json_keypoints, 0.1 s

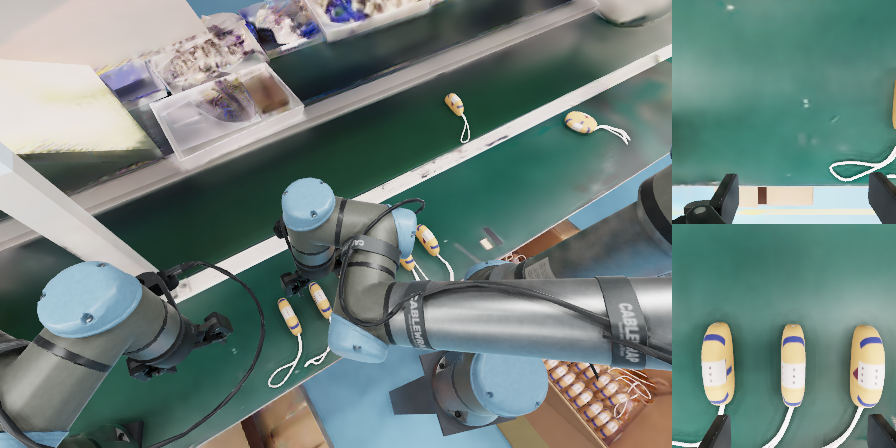R 255 -102 133, 0 0 -100, 33 -95 0, 87. L 141 130 200, 0 0 -100, 34 -94 0, 88. Camera 0 -92 822, 50 -10 -86, -19 -98 0
{"right": {"points": [255.9, -101.3, 252.8, 237.9, -51.1, 132.7, 272.9, -152.4, 132.9]}, "left": {"points": [141.1, 130.8, 320.3, 159.5, 79.7, 200.5, 123.1, 181.0, 200.1]}}

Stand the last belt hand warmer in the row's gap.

{"right": {"points": [256.1, -101.3, 289.4, 238.2, -50.9, 169.3, 273.1, -152.3, 169.4]}, "left": {"points": [141.0, 130.8, 320.3, 159.5, 79.8, 200.6, 123.1, 180.9, 200.1]}}
